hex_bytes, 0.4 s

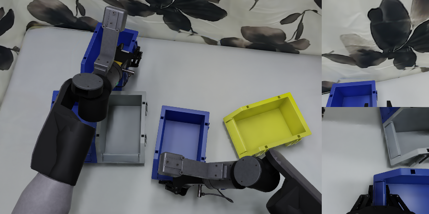R 10 817 145, -68 73 11, 15 -1 99, 22. L -84 734 466, 22 58 79, 96 3 -29, 37. Camera 850, 0 93 38, 100 0 0

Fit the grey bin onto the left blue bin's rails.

81481F7F57F98057F6FFF7E27DF7F68267EC7E976F
